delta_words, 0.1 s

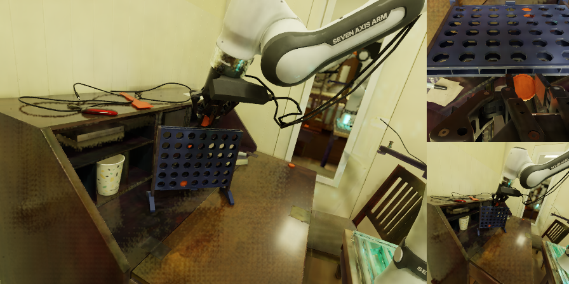R 4 164 655, -18 89 43, -93 -1 -38, 30. Camera 439, 5 33 94, 99 -15 0

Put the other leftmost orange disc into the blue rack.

R down 9 tipright 1 close 30
